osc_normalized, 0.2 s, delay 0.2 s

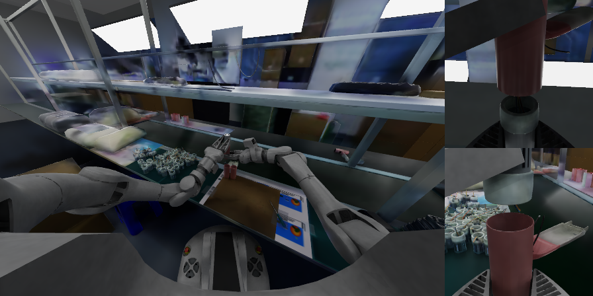R 430 -23 154, 57 75 -34, 80 -60 1, 38. L 425 -14 268, 80 -50 34, 54 84 -1, 30. Base. Camera -237 22 584, 87 -2 -50, -1 -100 1

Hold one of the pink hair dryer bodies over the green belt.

[0.000, 0.000, 0.000, 0.000, 0.000, 0.000, 1.00, -0.002, -0.006, -0.046, 0.000, 0.000, 0.000, 1.00, 0.000, 0.000, 0.000]
